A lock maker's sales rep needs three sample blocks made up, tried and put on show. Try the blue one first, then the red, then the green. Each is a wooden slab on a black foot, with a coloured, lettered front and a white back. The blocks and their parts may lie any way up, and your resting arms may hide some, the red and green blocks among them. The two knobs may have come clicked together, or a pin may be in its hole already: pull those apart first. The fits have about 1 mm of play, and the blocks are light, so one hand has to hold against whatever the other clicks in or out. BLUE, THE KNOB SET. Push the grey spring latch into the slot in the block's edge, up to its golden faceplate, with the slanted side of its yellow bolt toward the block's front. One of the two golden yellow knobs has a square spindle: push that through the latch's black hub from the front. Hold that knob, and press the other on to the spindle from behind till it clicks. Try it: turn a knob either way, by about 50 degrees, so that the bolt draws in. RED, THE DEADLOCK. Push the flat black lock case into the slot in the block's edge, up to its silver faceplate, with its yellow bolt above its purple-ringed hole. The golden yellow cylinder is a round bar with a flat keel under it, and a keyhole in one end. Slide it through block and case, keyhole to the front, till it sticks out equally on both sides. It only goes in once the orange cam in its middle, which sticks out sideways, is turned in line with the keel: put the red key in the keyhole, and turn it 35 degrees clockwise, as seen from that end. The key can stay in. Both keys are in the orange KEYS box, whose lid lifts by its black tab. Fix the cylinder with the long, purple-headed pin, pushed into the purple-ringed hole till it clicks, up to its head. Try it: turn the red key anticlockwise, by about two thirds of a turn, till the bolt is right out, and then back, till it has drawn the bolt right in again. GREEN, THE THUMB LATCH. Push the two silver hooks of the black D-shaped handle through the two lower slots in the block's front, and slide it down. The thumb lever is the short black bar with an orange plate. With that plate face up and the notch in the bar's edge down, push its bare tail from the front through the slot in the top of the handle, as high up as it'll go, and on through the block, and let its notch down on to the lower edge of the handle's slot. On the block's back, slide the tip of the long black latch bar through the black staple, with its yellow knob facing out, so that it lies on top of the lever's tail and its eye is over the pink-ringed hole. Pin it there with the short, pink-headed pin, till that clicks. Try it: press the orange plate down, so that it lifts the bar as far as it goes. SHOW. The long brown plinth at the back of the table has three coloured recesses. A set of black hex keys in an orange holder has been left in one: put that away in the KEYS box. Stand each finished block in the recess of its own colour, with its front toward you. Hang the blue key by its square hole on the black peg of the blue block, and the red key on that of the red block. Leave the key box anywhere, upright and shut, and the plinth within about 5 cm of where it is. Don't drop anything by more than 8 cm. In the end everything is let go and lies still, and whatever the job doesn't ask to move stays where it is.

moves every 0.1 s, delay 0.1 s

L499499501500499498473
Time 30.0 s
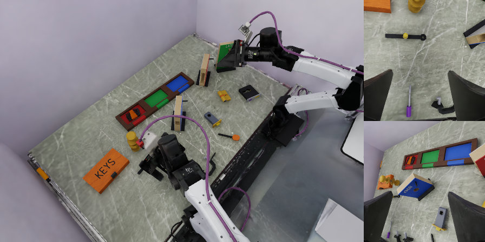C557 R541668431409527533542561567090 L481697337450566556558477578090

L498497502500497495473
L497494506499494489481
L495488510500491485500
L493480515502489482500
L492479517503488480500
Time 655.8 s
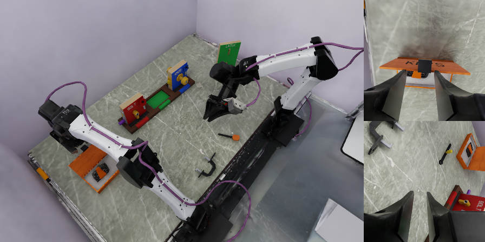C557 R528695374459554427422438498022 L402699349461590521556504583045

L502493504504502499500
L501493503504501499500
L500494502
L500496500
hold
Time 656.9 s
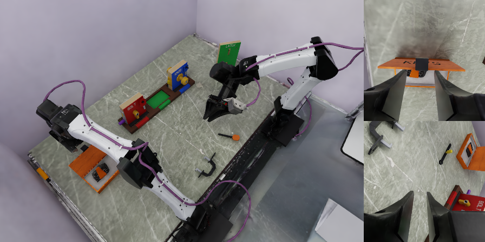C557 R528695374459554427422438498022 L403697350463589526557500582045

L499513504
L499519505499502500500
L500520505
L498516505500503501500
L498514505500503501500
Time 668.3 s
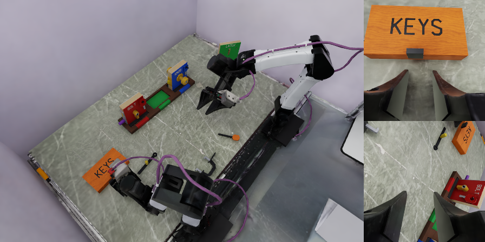C557 R523692384452556433421439506044 L437726327428540557561496579039

R491497544503517491500 L497445512502503511500
R492497547502518490500 L499449523501507511495
R495497547502518490500 L502454533500510512495
R496498546502517490500 L503459538500511512495
R499498547502517490500 L506461539500512512495
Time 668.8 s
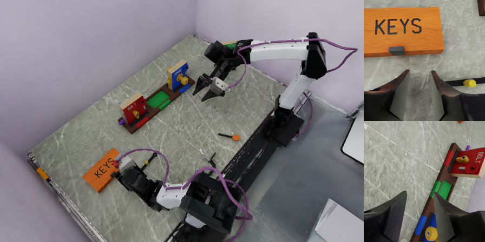C557 R519690400444562445419445521044 L445721333437545563569495572034

R501498546501517490500 L505459538500511513495
R503497547501518490500 L504457539501511515500
R506497548501518490500 L506456539502511516500
R508497548501518490500 L508457538503511516500
R509498547501518490500 L509457537503511515500
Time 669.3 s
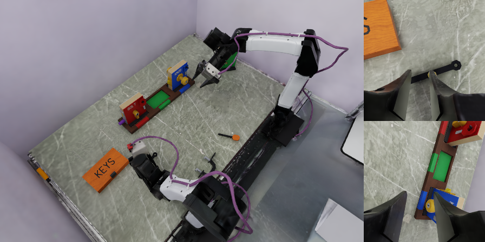C557 R518687418439567458421451537044 L459723345454554571583497556029

R512498547500518489500 L512458536503512515500
R514499547500518489500 L513457536504512515500
R516498546500518490500 L515458536505512515500
R519499545500518490500 L517459534505512514500
R521498544500518490500 L518459533505512514500
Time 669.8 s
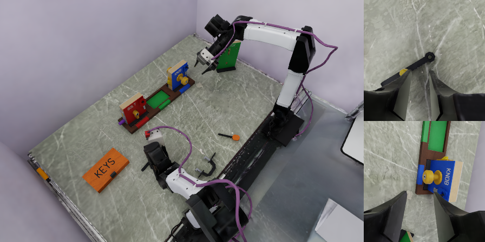C557 R520685436438573472426458553044 L475723353471560574593500536029

R521498544499517490500 L516457533507512514500
R523498544499518490500 L518455532508512514500
R526499543499518490500 L519456531508512514500
R528499540499518490500 L520457531509512513500
R530499539499518490500 L521456529509512513500
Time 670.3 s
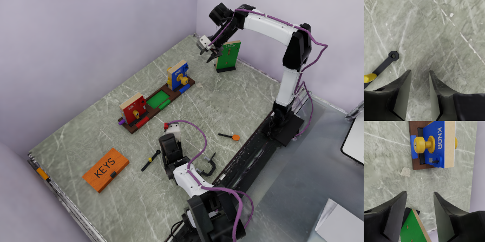C557 R527683453440578485436464568044 L491723357487567573599503514029

R532500539498518490500 L521457527510512512500
R532501538498518490500 L522457526510512512500
R535503537498518490500 L524457525511513512500
R536505535498518490500 L526457524511513512500
R535505532498516490500 L524458523511512511500
